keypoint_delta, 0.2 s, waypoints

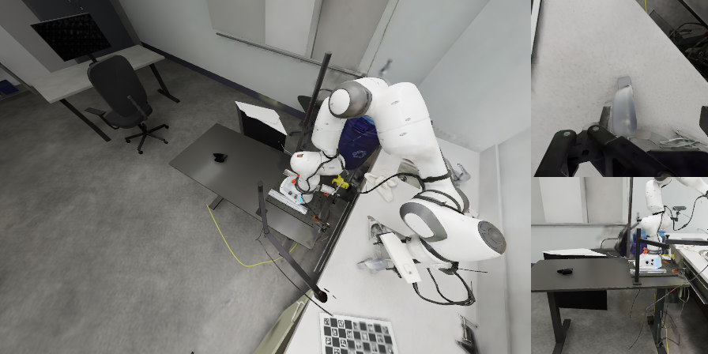R 473 697 59, -10 99 -3, -16 1 99, 87. Camera 976, 1 85 53, 100 -1 0

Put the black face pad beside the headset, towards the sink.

R385446536488501499542501510
